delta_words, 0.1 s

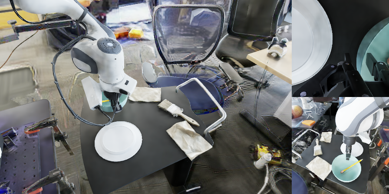R -140 604 570, -9 98 17, -41 -19 89, 30. Camera 654, 0 68 73, 100 0 0

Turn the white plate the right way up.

R right 3 up 4 away 1 tipaway 1 close 1
